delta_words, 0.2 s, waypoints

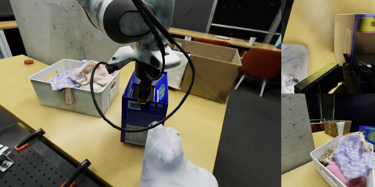R 32 319 431, -1 100 5, 14 -4 99, 5. Camera 544, 4 54 84, 100 -7 0

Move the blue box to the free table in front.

R left 40 up 14 near 8 cw 6 tipright 1 close 5
